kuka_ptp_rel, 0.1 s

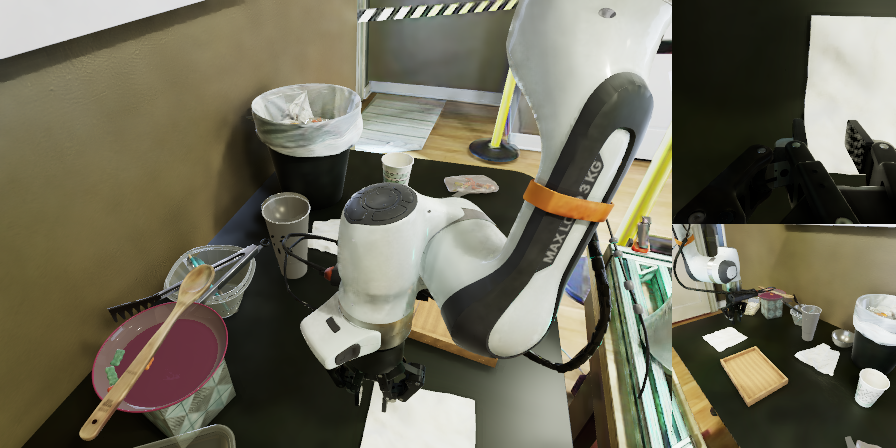R joints 19 26 9 -135 -9 160 -62, 438 251 79, 0 1 -100, -99 -13 0, 36. Camera 351 561 641, 32 -73 -60, -92 -38 -2

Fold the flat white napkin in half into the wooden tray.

PTP_REL {A1 0.33, A2 1.17, A3 -0.39, A4 0.40, A5 -0.17, A6 0.78, A7 0.15}
GRIP(35.8)
